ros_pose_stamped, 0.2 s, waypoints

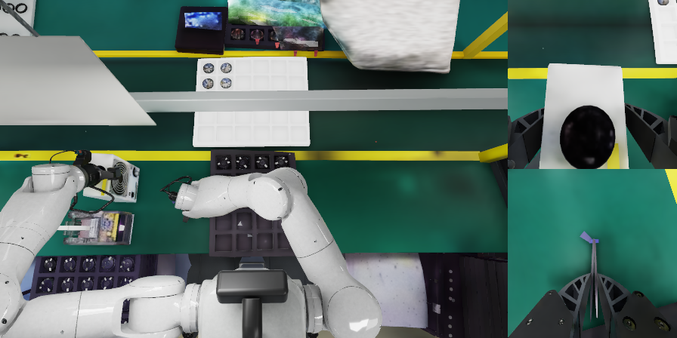R 274 233 18, 8 25 -96, 96 -26 1, 9. L 366 502 165, 34 -1 -94, 0 -100 1, 88. Camera 154 -1 1113, 23 0 -97, 0 -100 0
right_pose: {position: {x: 0.2739, y: 0.2329, z: 0.0179}, orientation: {x: -0.787, y: -0.602, z: -0.108, w: 0.078}}
right_gripper: {position: 0.0093}
left_pose: {position: {x: 0.3658, y: 0.5017, z: 0.1649}, orientation: {x: 0.985, y: -0.001, z: 0.174, w: 0.006}}
left_gripper: {position: 0.0880}

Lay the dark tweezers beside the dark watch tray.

right_pose: {position: {x: 0.2718, y: 0.2346, z: 0.0145}, orientation: {x: -0.787, y: -0.602, z: -0.109, w: 0.080}}
right_gripper: {position: 0.0000}
left_pose: {position: {x: 0.3674, y: 0.5078, z: 0.1638}, orientation: {x: 0.984, y: -0.001, z: 0.176, w: -0.003}}
left_gripper: {position: 0.0464}
